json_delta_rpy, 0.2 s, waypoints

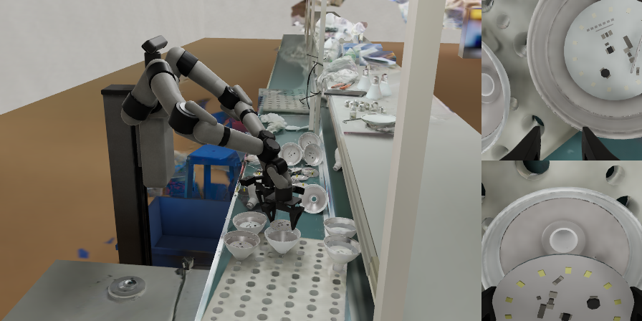R 476 -319 138, 0 -2 -100, 87 -49 2, 76. L 419 -223 140, -7 -39 -92, -57 77 -29, 24. Camera 482 -1755 879, -9 93 -34, 100 10 0

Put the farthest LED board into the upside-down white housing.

{"right": {"position": {"x": 3.9, "y": 0.0, "z": -15.3}, "rotation": {"roll": -0.8, "pitch": 1.0, "yaw": -0.1}, "grip": 0.79}, "left": {"position": {"x": 0.1, "y": -0.2, "z": 0.1}, "grip": 0.28}}
